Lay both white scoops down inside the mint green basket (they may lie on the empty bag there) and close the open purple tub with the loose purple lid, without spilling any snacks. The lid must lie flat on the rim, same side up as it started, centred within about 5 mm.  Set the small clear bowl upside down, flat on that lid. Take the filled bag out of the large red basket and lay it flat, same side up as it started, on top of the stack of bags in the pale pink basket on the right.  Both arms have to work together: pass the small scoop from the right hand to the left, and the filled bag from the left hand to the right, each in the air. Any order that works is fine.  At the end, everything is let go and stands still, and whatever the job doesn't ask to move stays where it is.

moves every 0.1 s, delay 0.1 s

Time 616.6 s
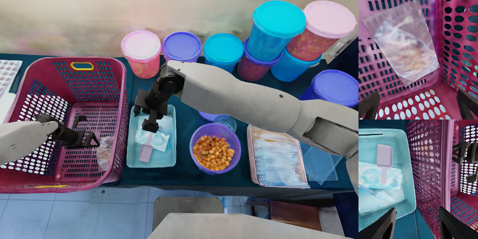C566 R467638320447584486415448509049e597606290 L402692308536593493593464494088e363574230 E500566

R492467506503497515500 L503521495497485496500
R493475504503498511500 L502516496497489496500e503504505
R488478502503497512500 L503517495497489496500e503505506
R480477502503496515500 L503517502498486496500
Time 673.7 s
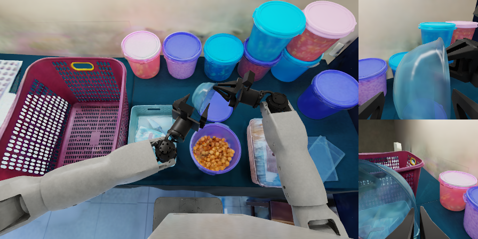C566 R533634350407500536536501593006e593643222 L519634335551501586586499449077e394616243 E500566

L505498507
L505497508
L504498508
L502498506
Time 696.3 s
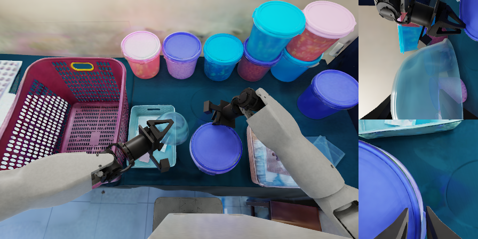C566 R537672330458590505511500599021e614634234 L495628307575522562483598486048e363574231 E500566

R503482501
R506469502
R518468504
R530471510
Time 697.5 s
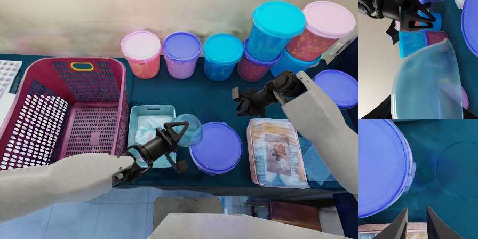C566 R560655333457590504511501599022e632623236 L508632307575521563483598487048e370586239 E500566

R526490504 L529508497
R524491502e521481501 L528507498
R527489502e524477501 L529510500
R538486506 L536514500e528532511
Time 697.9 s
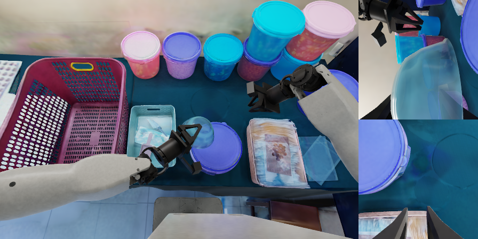C566 R570651334456590503510501599022e639618235 L518637307575521563483598487048e377595244 E500566

R530487509 L529507496e521524506
R510493503 L527509496
R498499498e508490503 L528514498
R496499498e508489503 L535515501
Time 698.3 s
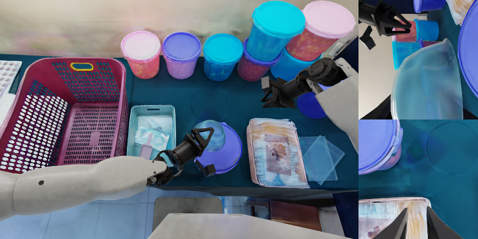C566 R580647337458591505512500599022e645612235 L529642306575522563483598486048e385604248 E500566

R502497500 L528507498
R504494503 L520513497
R502495502 L512520499
L511524501
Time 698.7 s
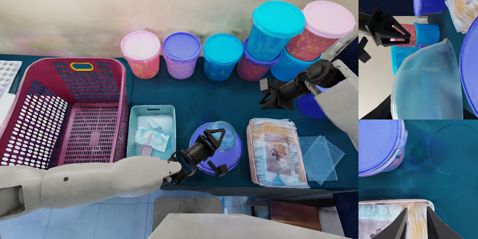C566 R580648336457590504511501599022e646610235 L538646307575521563484598487048e394611251 E500566

Re506492502 L510519498
Re507491502 L508513498
R502497501 L505512499e507508493
R501496503 L504511499e506507493
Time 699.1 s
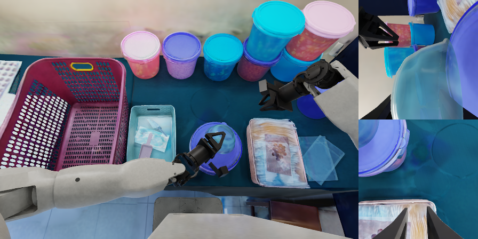C566 R580649335458591503511501599022e647609235 L541654307575521563483598486048e397614251 E500566

L504510497
L503509497
L503506499
L502506500
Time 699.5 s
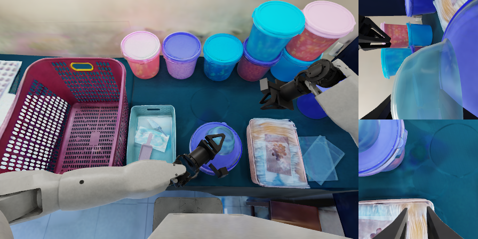C566 R580648336458591504511501599022e648609236 L541658306575522563483598486048e398617249 E500566

Re505493502 L502506499
Re505493501 L502504498
R503498500 L502501499
R501498500 L503500499
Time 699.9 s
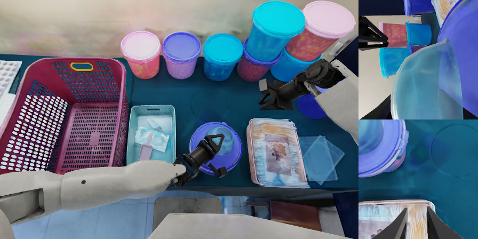C566 R579648336457590504511501599022e649607236 L541660307575522563483598486048e399617249 E500566

L502499499
L502499499
hold
hold
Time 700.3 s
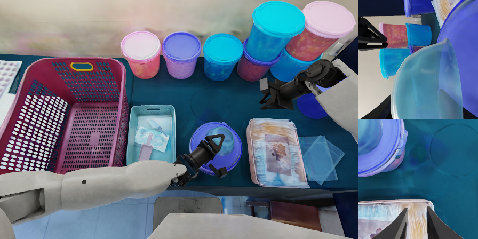C566 R580648336458590504511501599022e649607236 L542660307575522563483598486048e399617249 E500566

hold
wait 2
L500499500500500500530
L500499500500500500530
L500499500500500500520
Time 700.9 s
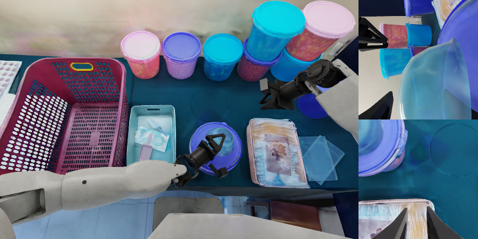C566 R580648336458591504511501599022e649607236 L542660307575522563483598486066e399617249 E500566

hold
hold
hold
hold
L500500500497500504500
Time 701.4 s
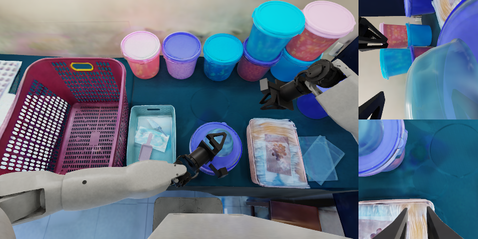C566 R580648336458591504511501599022e649607236 L542660307575522563483598486077e399617249 E500566

L500500500493500508500
L501498501492499510500
L502491505494499509500
L502494505493500509500
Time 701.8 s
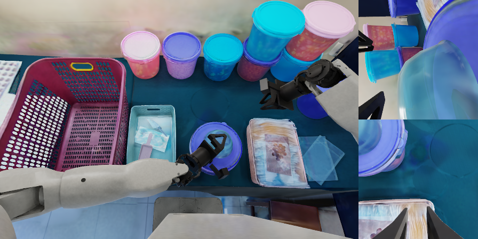C566 R580648336458591504511501599022e649607236 L541662306571536560472593477077e399616251 E500566

L502495503493500508500
L496496498495500506500
L492496493496500504500
L487499489497500503500e489495490
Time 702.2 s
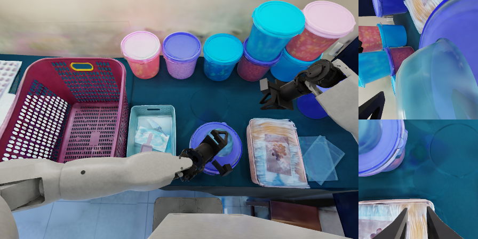C566 R580648336458591504511501599022e649607236 L542661306567548556463588470077e400614256 E500566

L482501489e486495485
L480503487
L481502486
L482500488
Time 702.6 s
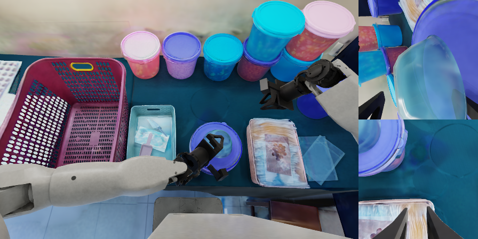C566 R580648336458590504511501599022e649607236 L537662302566551555461586468077e396613252 E500566

L483499488
L480494486
L478489484
L475482482e476483478
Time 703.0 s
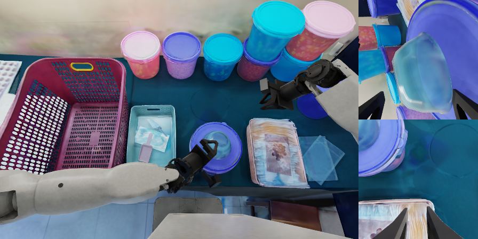C566 R580648336458590504511501599022e649607236 L531660296566551555461586468077e390609248 E500566

L473478481e474480476
L468472475501499499500
L465468472
L462463474502499499500
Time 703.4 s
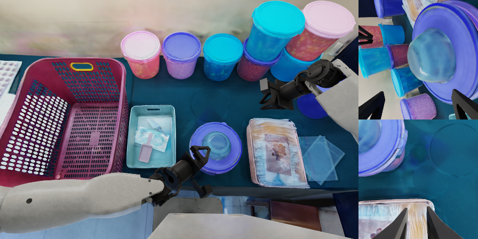C566 R580648336458590504511501599022e649607236 L521650288567549556462587469077e380601239 E500566

L462463474502499498500
L475477484
L486492492
L497499499
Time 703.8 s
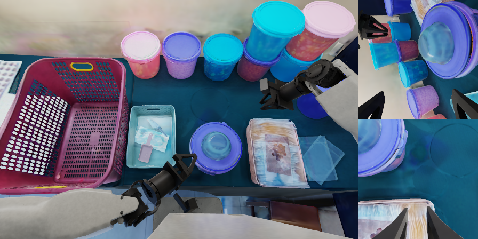C566 R580648336458590504511501599022e649607236 L510639280568546557465589471077e369588231 E500566

hold
hold
hold
hold
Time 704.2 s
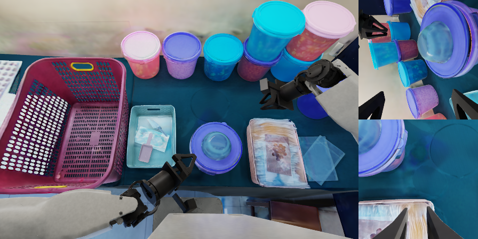C566 R580648336458590504511501599022e649607236 L510639280568546557465589471077e369588230 E500566

hold
hold
hold
hold
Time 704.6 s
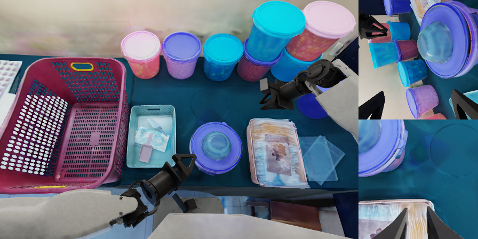C566 R580648336458590504511501599022e649607236 L510639280568546557465589471077e369588230 E500566

hold
hold
hold
hold
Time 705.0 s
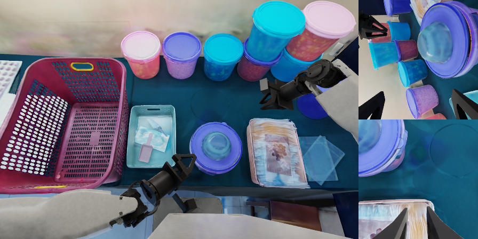C566 R580648336458590504511501599022e649607236 L510639280568546557465589471077e369588230 E500566

done
